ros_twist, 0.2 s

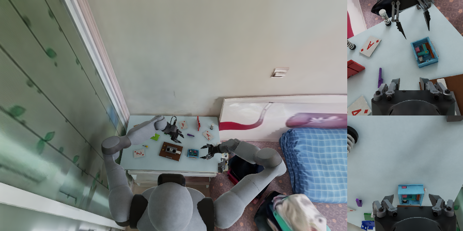R 472 -194 40, 9 71 -70, -99 13 0, 78. L 550 -47 97, -2 -53 -85, -91 36 -21, 44. Camera -103 -24 1396, 56 3 -83, 3 -100 -2

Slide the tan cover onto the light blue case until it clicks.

right_twist: {linear: {x: 0.000, y: 0.000, z: 0.000}, angular: {x: 0.00, y: 0.00, z: 0.00}}
right_gripper: {position: 0.079}
left_twist: {linear: {x: 0.059, y: 0.077, z: 0.004}, angular: {x: 0.15, y: -0.17, z: -0.08}}
left_gripper: {position: 0.044}
